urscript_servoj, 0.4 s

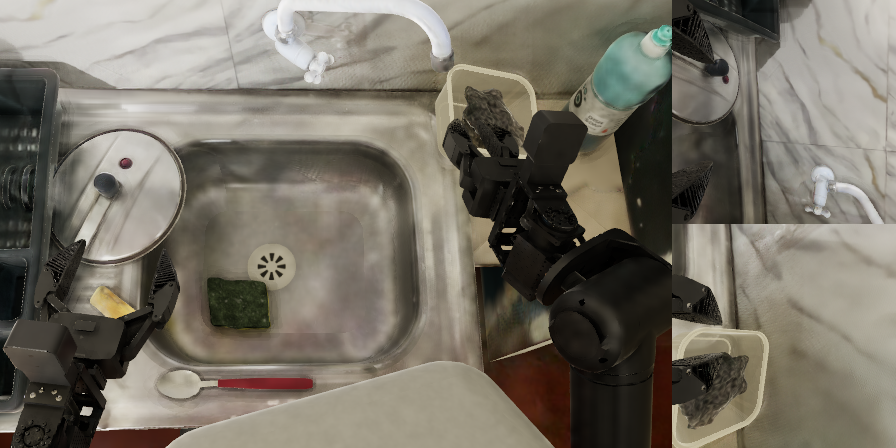R joints -1 -13 -1 -131 -43 63 -27, 527 -203 259, 85 8 -52, 1 -99 -14, 28. L joints 47 8 8 -148 10 25 -4, 369 232 269, 94 -13 -30, -14 -99 0, 92. Camera 150 15 992, 31 -5 -95, -2 -100 4
servoj([-0.0160, -0.2251, -0.0180, -2.2902, -0.7490, 1.1069, -0.4641]) # right
rq_move(177) # right
servoj([0.8212, 0.1436, 0.1309, -2.5891, 0.1738, 0.4325, -0.0717]) # left
rq_move(0) # left

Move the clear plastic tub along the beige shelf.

servoj([-0.1167, -0.2212, -0.0011, -2.1921, -0.8094, 1.1328, -0.5234]) # right
rq_move(178) # right
